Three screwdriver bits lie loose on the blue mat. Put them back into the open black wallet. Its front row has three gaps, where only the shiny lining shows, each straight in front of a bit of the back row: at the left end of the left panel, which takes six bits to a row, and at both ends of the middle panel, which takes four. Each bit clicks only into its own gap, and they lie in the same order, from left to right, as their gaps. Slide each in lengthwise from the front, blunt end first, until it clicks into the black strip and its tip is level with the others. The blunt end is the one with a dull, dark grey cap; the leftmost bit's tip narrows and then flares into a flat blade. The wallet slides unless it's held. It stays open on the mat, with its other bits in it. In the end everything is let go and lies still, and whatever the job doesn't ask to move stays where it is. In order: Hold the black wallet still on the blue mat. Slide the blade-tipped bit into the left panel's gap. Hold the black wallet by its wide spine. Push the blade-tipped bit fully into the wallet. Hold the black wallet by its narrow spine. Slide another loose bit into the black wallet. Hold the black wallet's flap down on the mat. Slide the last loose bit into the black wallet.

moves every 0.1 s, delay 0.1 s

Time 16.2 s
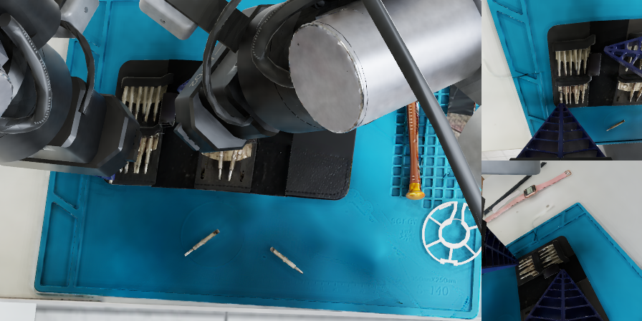C568 R418716324424561521547530583000e510651261 L403716309500600500598500480002e355632272

R501503500 L499500504
R501503500 L500500505
R501504499 L502500505
R501504499 L502500505
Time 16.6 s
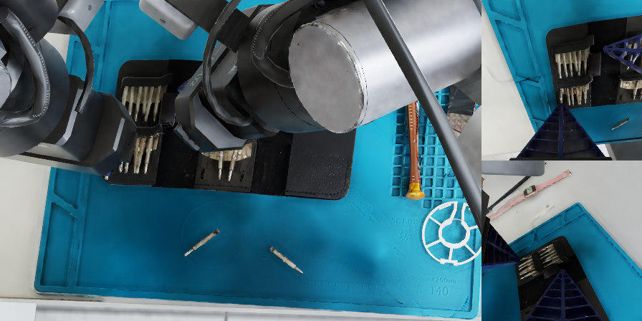C568 R418716324424561521547530583000e510651261 L403716310500600499597500476002e355631273

R501504499 L503500506
R501504499 L502500506
R501504499 L502500506
R501504499 L502500506
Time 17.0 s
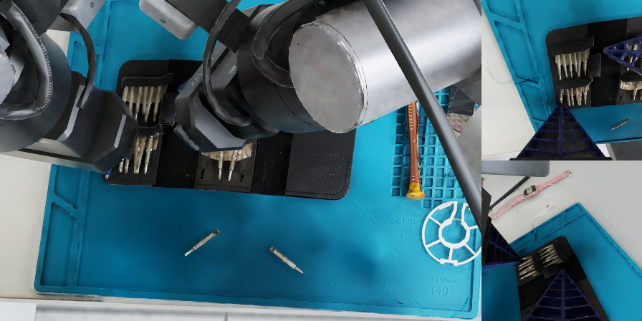C568 R418716324424561521547530583000e510651261 L403716310500600498597500476002e356631273

R501504499 L502500505
R501504499 L502500505
R501504499 L502500506
R501504499 L502500506
R501504499 L502500505
R501504499 L502500505
R501504499 L502500506
R501504499 L502500506
R501504499 L502500505
R501504499 L502500505
R501504499 L501499503
R501504499 L500499500
R501504499
R501504499 L501499499501498500500
